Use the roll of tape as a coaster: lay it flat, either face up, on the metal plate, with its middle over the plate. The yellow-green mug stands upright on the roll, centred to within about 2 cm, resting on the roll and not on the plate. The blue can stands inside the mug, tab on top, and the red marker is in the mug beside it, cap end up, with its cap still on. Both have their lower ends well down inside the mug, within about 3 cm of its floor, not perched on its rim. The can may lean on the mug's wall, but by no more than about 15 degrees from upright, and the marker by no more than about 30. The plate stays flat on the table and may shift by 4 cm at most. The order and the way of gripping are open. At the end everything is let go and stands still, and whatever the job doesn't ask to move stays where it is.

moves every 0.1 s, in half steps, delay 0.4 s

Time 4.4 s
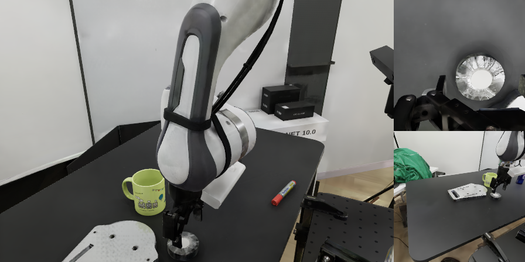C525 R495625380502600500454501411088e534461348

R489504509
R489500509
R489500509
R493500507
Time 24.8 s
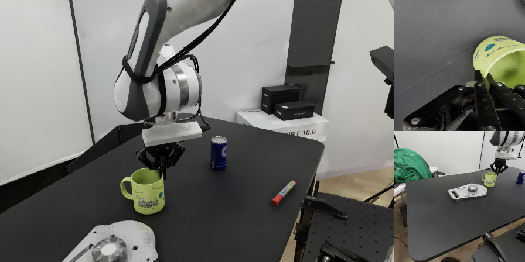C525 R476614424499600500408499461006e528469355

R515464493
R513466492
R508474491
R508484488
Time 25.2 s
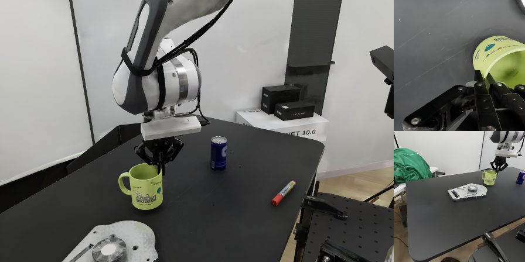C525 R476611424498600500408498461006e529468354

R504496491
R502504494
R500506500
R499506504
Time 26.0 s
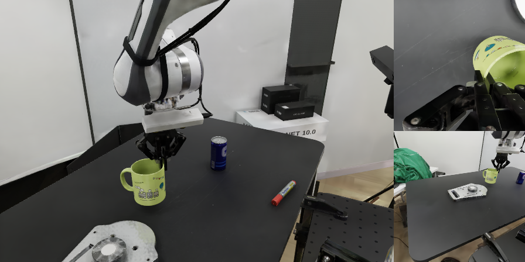C525 R478606422500600499408500461006e532464352

R495504507
R495504507
R495504507
R497504505
R497504505
R498504503
R496502502
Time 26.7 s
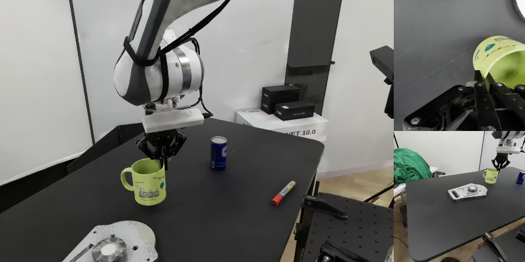C525 R478606422500600499408500461006e532464352

hold
hold
hold
hold
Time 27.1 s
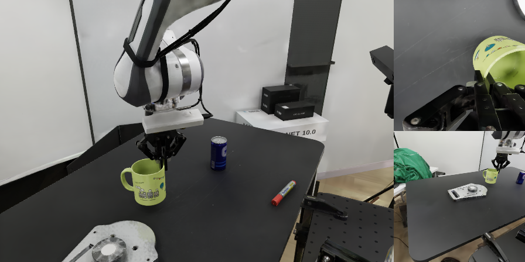C525 R478607423500600500408500461006e531465352

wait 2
R495488479
R490476462
R485462441
R483450423
R486440408
R493436401
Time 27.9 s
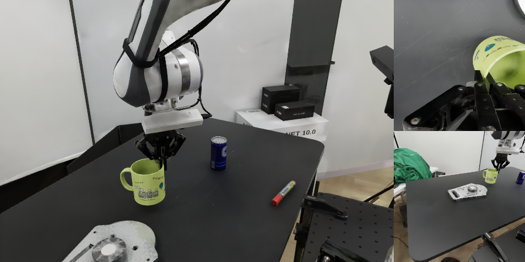C525 R477607423500600500408500461006e531465352

R499438400
R505440401
R506444402
R506446402
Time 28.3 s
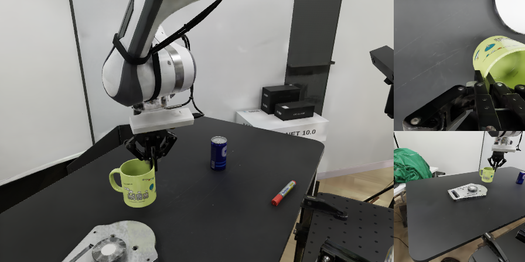C525 R471603415499600501408500461006e532462347

R506452400
R504456399
R503466397
R503474397
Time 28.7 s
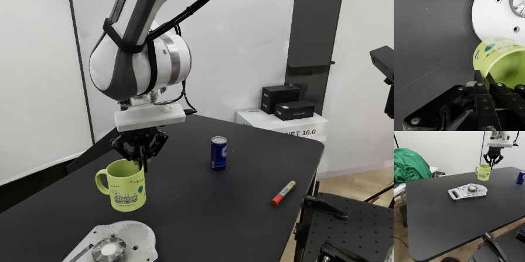C525 R467596403499600501408499461006e536457341

R502494402
R501512406
R508512432
R508526452
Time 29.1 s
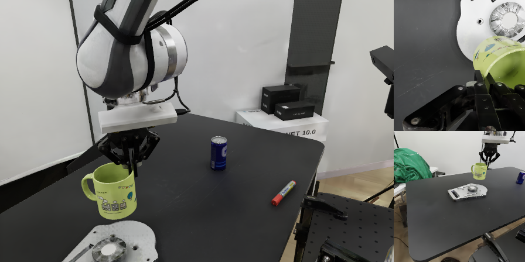C525 R464591391499600501408500461006e539453335

R509534470
R507540476
R506536480
R504534483
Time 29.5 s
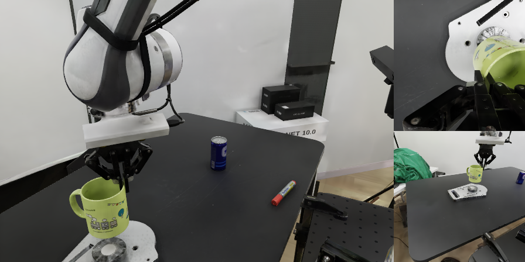C525 R463593379500600499408500461006e539452332

R503530485
R502526487
R502524487
R501520488
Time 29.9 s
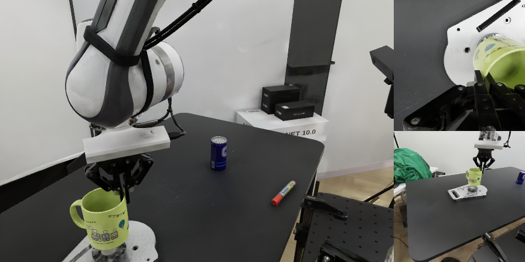C525 R463598376501600500408501460006e537453332

R501518488
R502518489
R501518491
R501514491
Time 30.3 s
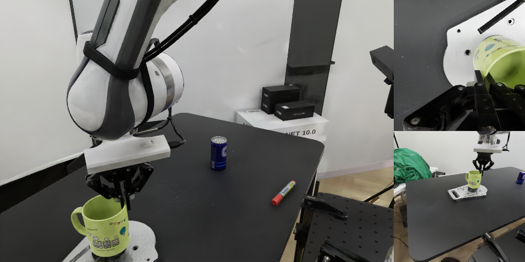C525 R463602376501600501408501460006e535455333

R501510491
R501504491
R500502493
R500502493
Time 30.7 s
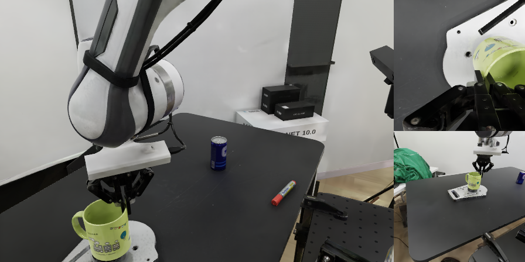C525 R463604376501600501408501460006e533456333

R503500495
R505500496
R506500499
R506500499
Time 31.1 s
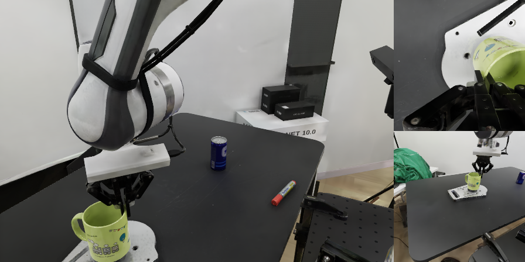C525 R463605375500600500408500461006e532456333

R506498499
R506498499
R506498499
R506498499
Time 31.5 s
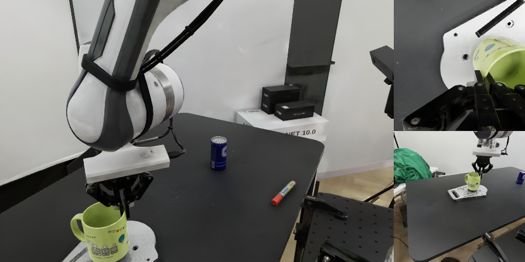C525 R463605375500600500408500462006e532456333

R506498499
R504498498
hold
hold
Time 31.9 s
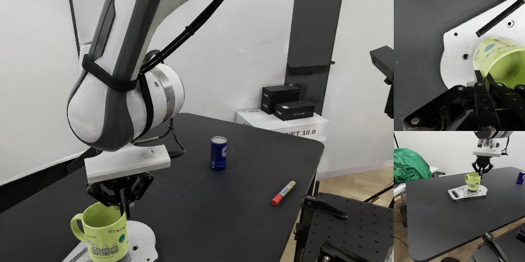C525 R463605375500600500408500461006e532456333

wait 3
R498498499501500498527
R498498499501500498527
R498498499501500498525
R501502498501500498515
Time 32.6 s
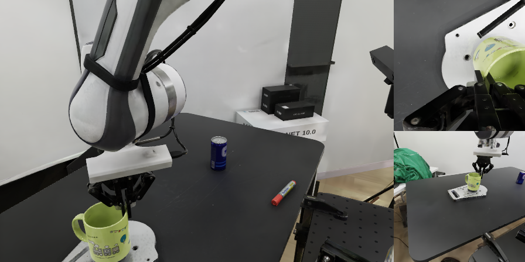C525 R464605375500600500408500461006e533456333

R503504499501500498506
R504506498
R503506499
R502504501
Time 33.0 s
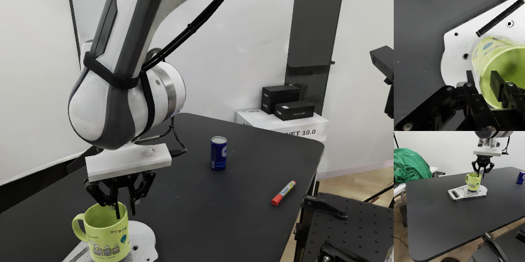C525 R463604375499600500408499461029e533456333

R501504503
R501504503
R501504503
R501504503
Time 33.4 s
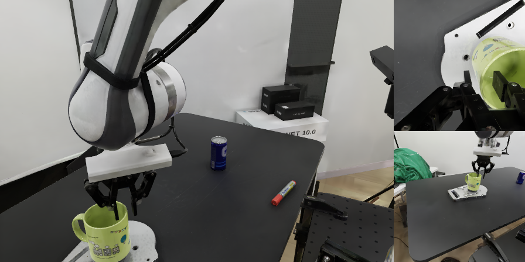C525 R463605374500600500408499461032e533456333

R499478504
R499454504
R506434516
R511416527
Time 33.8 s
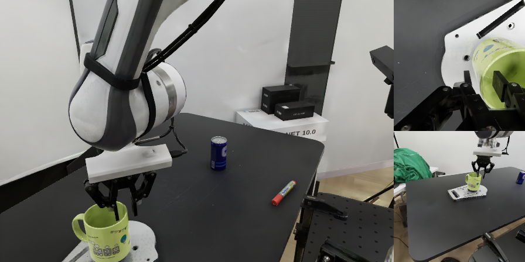C525 R464605374500600500408500461032e533456333

R524424546499500502540
R536438561499500502540
R543456571497498501540
R550472578497496501530
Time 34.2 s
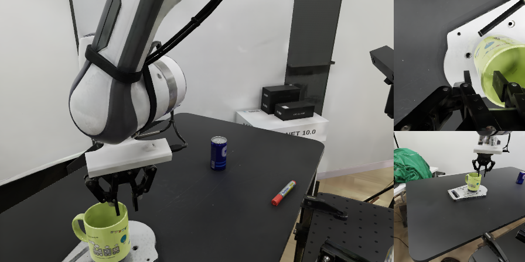C525 R464602375501600501408501461032e535455332

R551480581497496501521
R548484582499494502512
R544486581499494502500
R541488582499494502500
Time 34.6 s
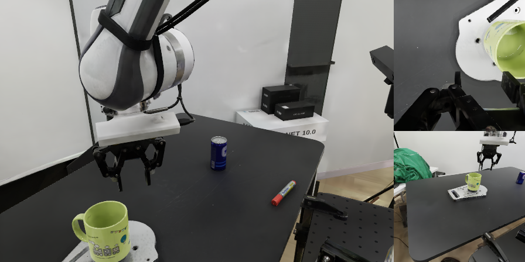C525 R468593383500600501407501463053e542451332

R538490582498494503500
R537492584498494503500
R536496585496496502500
R535500587496496502500
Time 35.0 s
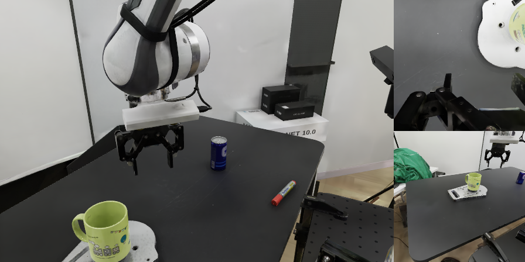C525 R477591396501600501407501463074e544450336

R531504589496496502500
R531508589496496502500
R530512591496496502500
R530514591498496503500
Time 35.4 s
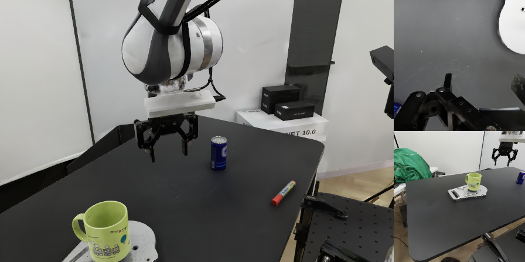C525 R485590408501600502407502463074e546451339

R531514592498496503500
R531514592498496503500
R531516592495494504500
R530516594495494504500
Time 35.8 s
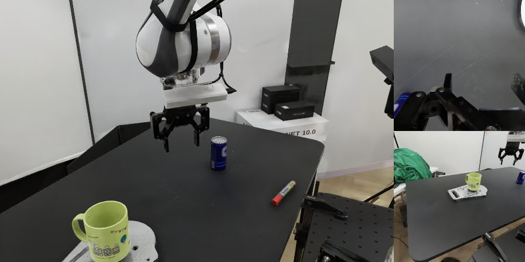C525 R491590418502600501407502463074e546452342

R530518594497496505500
R529520595498496503500
R529522593498496503500
R529524593497496505500
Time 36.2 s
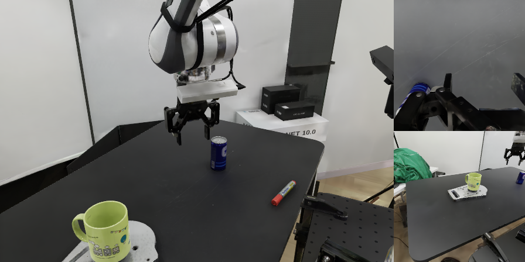C525 R499591431502600501407502463074e545455348

R527526594497496505500
R529528595497494505500
R529530595497494505500
R524532592498494506500
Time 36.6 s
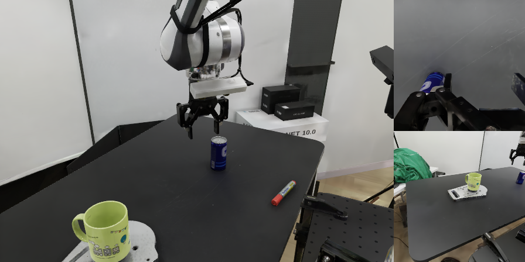C525 R506593443502600501407503463074e544459355

R510528570498496506500
R506530562497496508500
R500530553497496508500
R499528550497496508500
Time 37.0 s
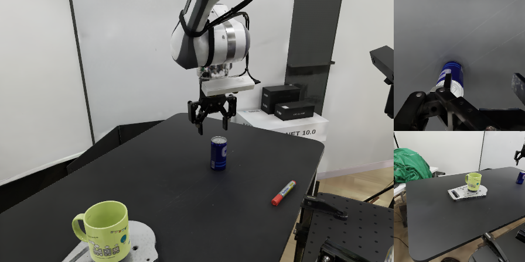C525 R513596455503600501407503463074e543463361

R500526546497496508500
R496528538497494508500
R493526532497494508500
R489526526496496509500
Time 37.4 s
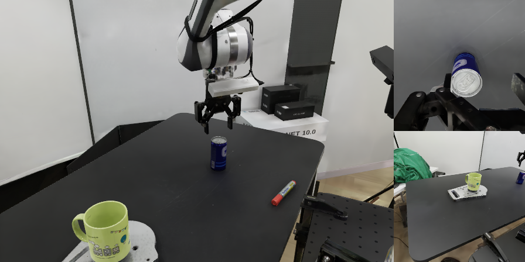C525 R517599463504600501407504463074e542468367

R489526524496496509500
R489524524498496511500
R490524525499496509500
R490522522499496509500
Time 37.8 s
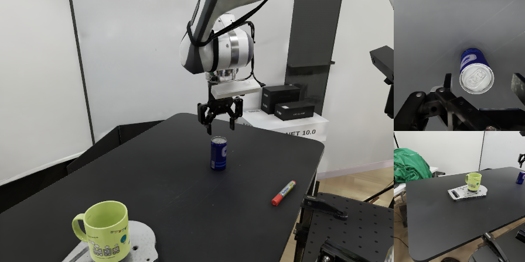C525 R519602467504600501407504463074e542471370

R486516520499496509500
R486512517499496509500
R484510516499496509500
R485508514499496509500
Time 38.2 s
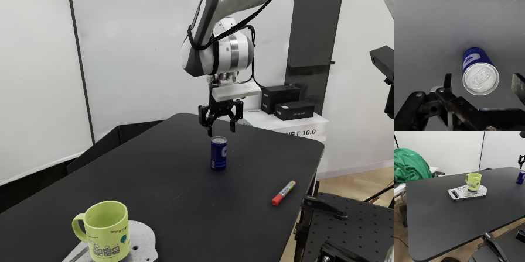C525 R520604468504600500407504463074e542473371

R485508514499496509500
R489508512499496509500
R494506508498498506500
R497504505
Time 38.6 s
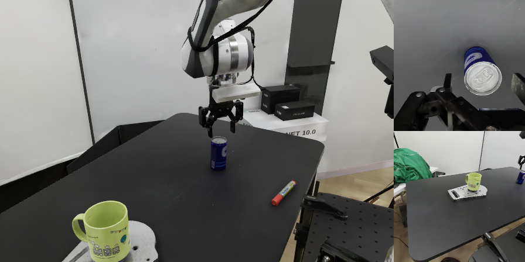C525 R520605469504600501407504463074e542474372

hold
R497498498
R498498496
R501498496
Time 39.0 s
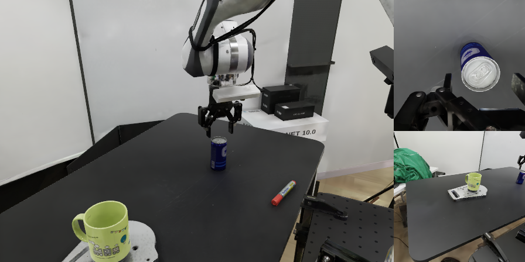C525 R519606471500600500408500462074e543475374

R502498497
R502498497
R502498497
hold
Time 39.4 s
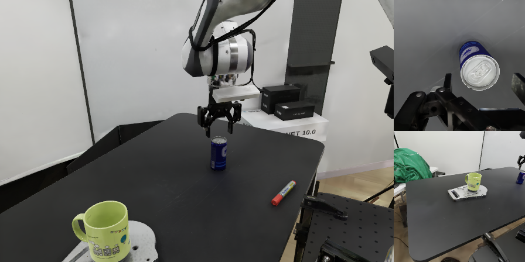C525 R518606471500600500408499461074e543476374

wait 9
R502508497
R503520495
R502526497
R500532500
R497534505
R495536511
R494530513
R493524514
R490518515506498502500
